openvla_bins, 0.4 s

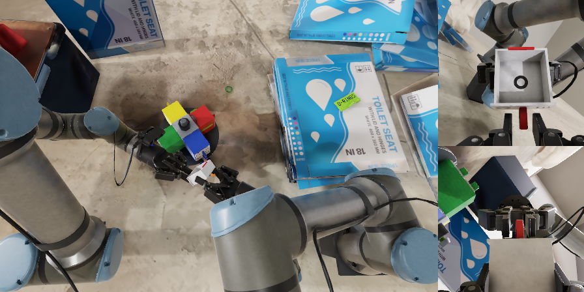R -50 82 668, -87 -47 15, -39 48 -79, 60. L -95 95 699, 87 47 -15, -40 49 -78, 24. Camera 945, 1 -33 -94

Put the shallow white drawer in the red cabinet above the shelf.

128 128 128 128 128 128 57 131 130 128 128 128 128 70
